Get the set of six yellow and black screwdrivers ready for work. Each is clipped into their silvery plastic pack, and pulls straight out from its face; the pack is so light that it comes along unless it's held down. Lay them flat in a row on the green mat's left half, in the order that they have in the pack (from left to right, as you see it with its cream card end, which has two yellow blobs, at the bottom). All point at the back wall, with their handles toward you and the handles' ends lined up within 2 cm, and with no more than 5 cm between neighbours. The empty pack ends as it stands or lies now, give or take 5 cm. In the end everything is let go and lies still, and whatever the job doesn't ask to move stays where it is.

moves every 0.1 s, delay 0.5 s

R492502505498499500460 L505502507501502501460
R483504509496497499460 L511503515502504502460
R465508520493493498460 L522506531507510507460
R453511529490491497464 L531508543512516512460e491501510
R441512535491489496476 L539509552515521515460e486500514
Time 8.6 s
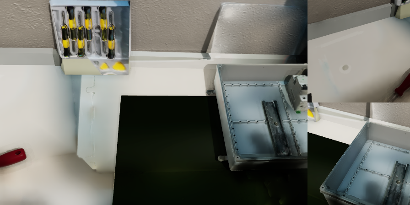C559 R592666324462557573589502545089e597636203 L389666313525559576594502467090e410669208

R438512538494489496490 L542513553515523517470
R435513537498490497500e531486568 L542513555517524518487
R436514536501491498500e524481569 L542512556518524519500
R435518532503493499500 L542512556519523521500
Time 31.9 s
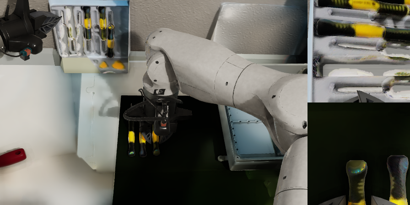C559 R520728358501596473400500495021e569630323 L462683413564532570492593464000e412672288

R500491502
R499482505501499500500
R490472521515491506500
R479467533527484511500
R467462539535483513500
R460462542540485514500
R456461541541489513500
R456462538540493512500e507502496
R455462536540497511500e495505503
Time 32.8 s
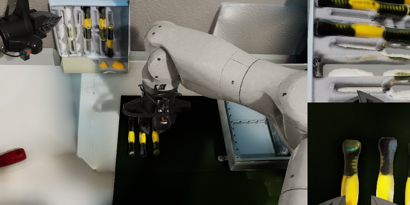C559 R516719366496600492402495483021e573627322 L462683413564532570492593464000e412672288

R457462536541501510500
R459466532539506510500
R462470529536510510500
R473483523525510508500
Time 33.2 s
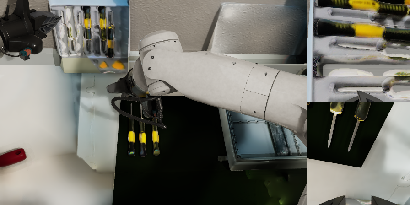C559 R498702386476584548407494464021e580627319 L462683413564532570492593464000e412672288

R481494517515507505500
R494498511507504502500
R498501503
hold
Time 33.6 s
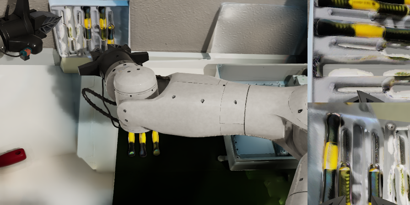C559 R483685402474538589404500472021e572632321 L462683413564532570492593464000e412672288

hold
hold
hold
R499502505
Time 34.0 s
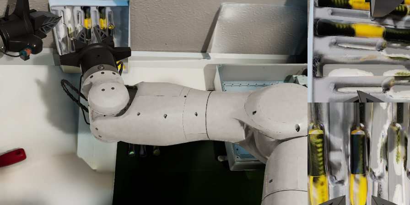C559 R478684407477525594403499477021e562638324 L462683413564532570492593464000e412672288

R497503510
R495504514501500499500
R494504516
R495504513
R497503510 L500500501
R498501505500500500480 L498499502
R499500502500500500480 L495498504
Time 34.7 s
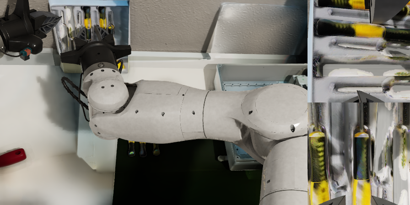C559 R478685410478524594403499478021e560638324 L462683413564532570492593464000e412672288

R501498499500500500487 L495498504
R501498497500500500488 L496498503
R501498492500500500488 L496498503
R501497489 L496498503
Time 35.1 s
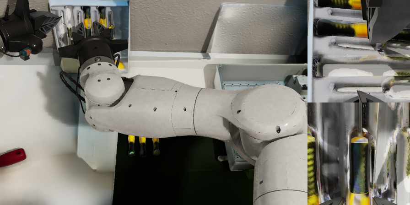C559 R476686414478524594403500477014e557639324 L462683413564532569492593464000e412672288

R501497487 L499499501
R501497485 L502500499
R500498490
R500498497
